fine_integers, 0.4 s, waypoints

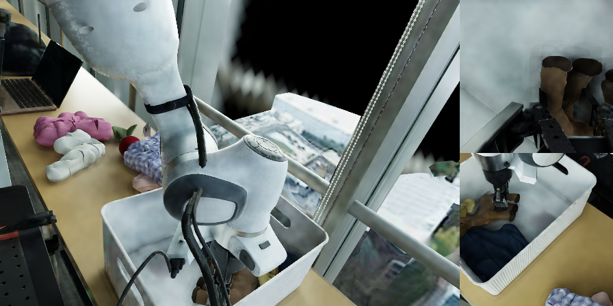R 581 -174 31, -1 1 -100, 68 73 0, 39. Camera 293 -411 554, 61 63 -48, 78 -58 22
58145,-17444,3118,-11457,-29170,-44,3911

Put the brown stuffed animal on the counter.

58317,-17407,6831,-11437,-29220,-25,4
